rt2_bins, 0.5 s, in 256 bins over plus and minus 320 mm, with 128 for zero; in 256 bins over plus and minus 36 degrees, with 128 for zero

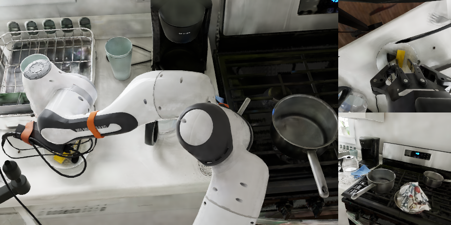R 454 412 43, -3 3 -100, 28 96 2, 37. Camera -202 42 1183, 58 4 -82, 7 -100 0

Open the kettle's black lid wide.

0 128 128 142 134 136 129 148
